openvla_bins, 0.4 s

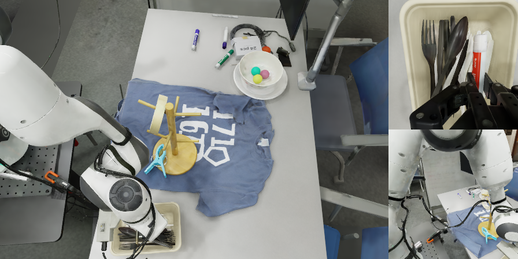R -159 290 907, -4 44 90, -6 -90 44, 17. Camera 997, 1 -44 -90

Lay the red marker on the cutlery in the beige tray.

128 130 133 129 128 127 1
